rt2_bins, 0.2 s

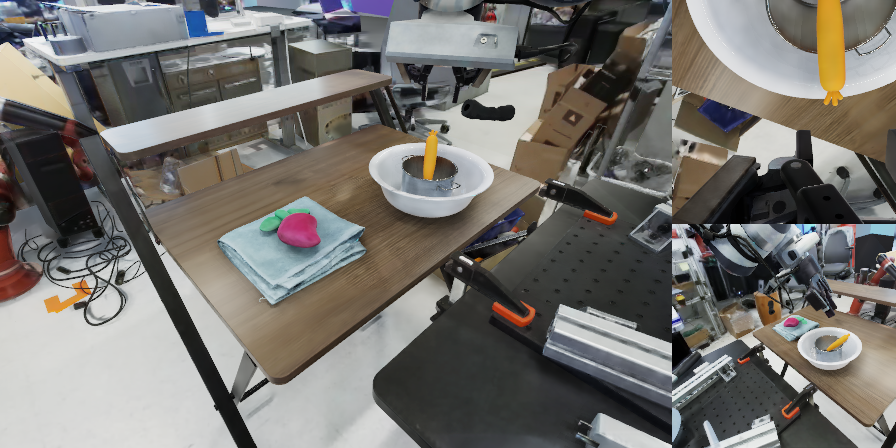R 528 -30 194, 29 -43 -86, 84 55 1, 43. Camera 181 468 372, 63 -51 -59, -64 -77 -2

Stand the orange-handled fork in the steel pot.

1 128 128 128 128 128 128 133
